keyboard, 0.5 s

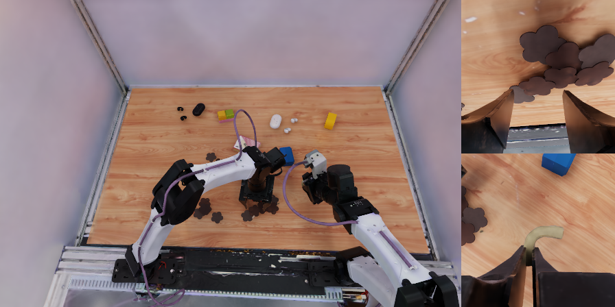R 197 879 393, -40 61 68, 85 -2 52, 9. L 33 945 359, 4 100 1, 98 -4 -18, 52. Camera 973, -5 86 51, 100 5 0

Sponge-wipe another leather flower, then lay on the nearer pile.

R> x9 L> a1
